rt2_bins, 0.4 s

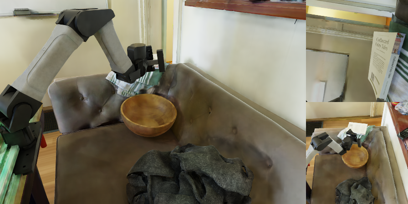R 421 406 101, 40 91 1, 13 -5 -99, 65. Camera 183 -496 371, 30 82 -48, 94 -35 -1

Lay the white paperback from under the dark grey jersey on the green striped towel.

0 128 128 127 128 128 128 29
